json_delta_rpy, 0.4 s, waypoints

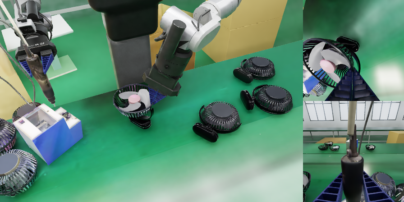R 255 -368 289, 100 2 -7, 2 -100 1, 37. L 366 -48 144, -20 -28 -94, 65 68 -35, 4. Camera 933 -214 700, -70 20 -68, 33 94 -6

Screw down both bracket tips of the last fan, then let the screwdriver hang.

{"right": {"position": {"x": -1.0, "y": -2.2, "z": -12.3}, "rotation": {"roll": -0.5, "pitch": 0.6, "yaw": -0.9}, "grip": 0.00}, "left": {"position": {"x": 4.6, "y": 4.6, "z": -7.0}, "rotation": {"roll": 1.1, "pitch": -0.6, "yaw": -0.2}, "grip": 0.00}}
